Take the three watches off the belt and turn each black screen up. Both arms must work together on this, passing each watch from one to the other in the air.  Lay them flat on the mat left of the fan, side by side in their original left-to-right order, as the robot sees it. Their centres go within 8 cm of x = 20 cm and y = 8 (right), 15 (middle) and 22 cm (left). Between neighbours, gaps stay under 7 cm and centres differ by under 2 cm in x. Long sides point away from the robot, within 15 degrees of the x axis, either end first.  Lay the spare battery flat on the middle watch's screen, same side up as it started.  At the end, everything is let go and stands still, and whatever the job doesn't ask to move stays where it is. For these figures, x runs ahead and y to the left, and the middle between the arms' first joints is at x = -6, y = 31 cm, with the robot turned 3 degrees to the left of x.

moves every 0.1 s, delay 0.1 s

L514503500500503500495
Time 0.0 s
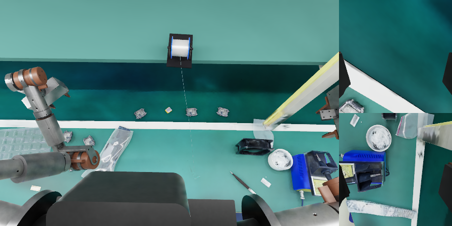C566 R620658310499600500503500600072e664553255 L377713358498596528576483563072e408694288

R501499503 L529502503501505500495
R501499503 L549506503502522501500
L564508502503539501500e486515480
L570509500504542502500e476517482
L570509500505543503500
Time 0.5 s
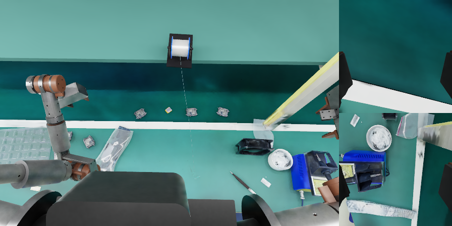C566 R620658310499600500503500600072e664553255 L400717359508596528595484527068e408697282

L571508500506542502500
L570509498506540502500e479506500
L571508497507539502500e474505507
L568508497508538503500
L567508497509536502500
